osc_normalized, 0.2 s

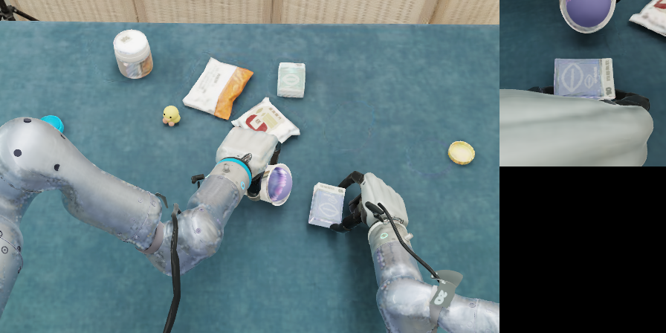R 402 -163 30, 13 68 -72, 98 -19 0, 65, tips -14 92 119, -32 147 130, -32 79 86, -47 75 75, -63 69 70. L 437 -33 65, -9 -24 -97, 90 -44 2, 59, tips 3 88 121, 20 140 139, 27 73 101, 42 72 88, 56 65 74. Camera -4 1 858, 51 -1 -86, 1 -100 2

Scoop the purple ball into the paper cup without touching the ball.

[-0.119, -0.267, -0.005, -0.106, 0.032, -0.191, -0.11, 0.000, 0.000, 0.000, 0.000, 0.000, 0.000, 0.000, 0.000, 0.000, 0.000, 0.000, 0.000, 0.000, 0.000, 0.000, 0.024, 0.060, 0.027, -0.303, 0.068, 0.118, -0.08, 0.000, 0.000, 0.000, 0.000, 0.000, 0.000, 0.000, 0.000, 0.000, 0.000, 0.000, 0.000, 0.000, 0.000, 0.000]
